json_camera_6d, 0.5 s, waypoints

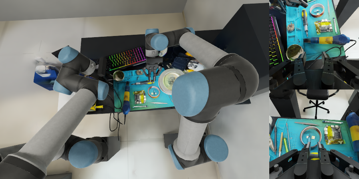R 115 -70 871, 6 88 47, -99 9 -5, 19. L -146 -59 785, 47 30 83, -4 95 -32, 40. Camera 898, -2 -32 -95
{"right": {"position": [0.115, -0.070, 0.871], "rotation": [0.085, 0.460, -0.884, -0.995, 0.093, -0.047], "gripper": 0.019}, "left": {"position": [-0.146, -0.059, 0.785], "rotation": [0.880, -0.123, -0.459, -0.035, 0.946, -0.322], "gripper": 0.040}}

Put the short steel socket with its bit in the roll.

{"done": true}
